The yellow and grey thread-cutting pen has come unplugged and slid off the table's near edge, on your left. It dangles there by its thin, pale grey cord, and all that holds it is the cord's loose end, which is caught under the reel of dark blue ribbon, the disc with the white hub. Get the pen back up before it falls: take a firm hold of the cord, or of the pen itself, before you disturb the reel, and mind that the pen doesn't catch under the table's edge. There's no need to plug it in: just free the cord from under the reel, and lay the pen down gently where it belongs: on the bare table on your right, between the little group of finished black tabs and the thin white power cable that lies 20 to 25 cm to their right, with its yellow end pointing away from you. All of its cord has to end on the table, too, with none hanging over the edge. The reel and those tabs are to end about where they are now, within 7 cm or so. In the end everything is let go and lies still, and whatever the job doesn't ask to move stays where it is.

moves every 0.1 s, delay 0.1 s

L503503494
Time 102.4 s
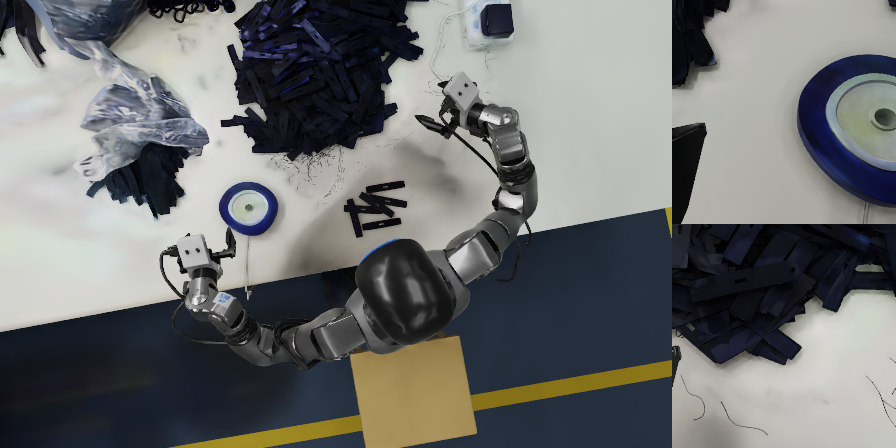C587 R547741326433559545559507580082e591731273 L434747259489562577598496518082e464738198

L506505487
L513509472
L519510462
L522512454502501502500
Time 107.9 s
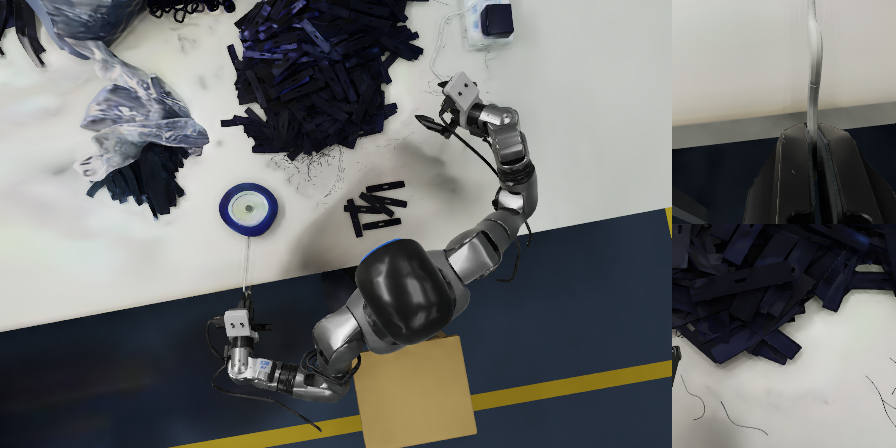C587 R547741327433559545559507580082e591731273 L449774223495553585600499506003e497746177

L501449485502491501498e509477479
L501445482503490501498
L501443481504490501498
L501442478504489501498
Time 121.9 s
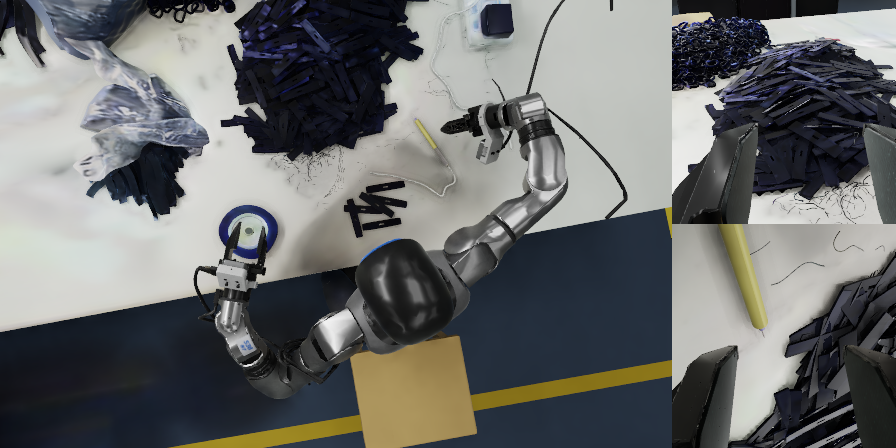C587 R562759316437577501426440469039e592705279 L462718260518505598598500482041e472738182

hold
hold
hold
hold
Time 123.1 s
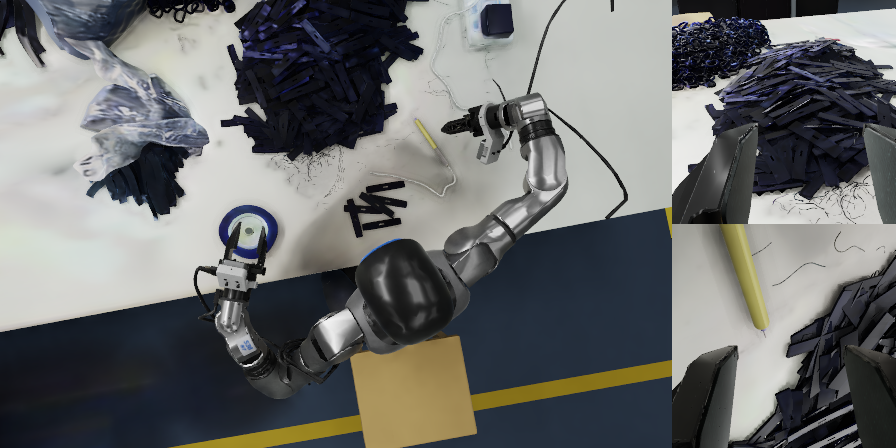C587 R562759316437577501426440470039e592705279 L462718260518505598598500482041e472738182

done
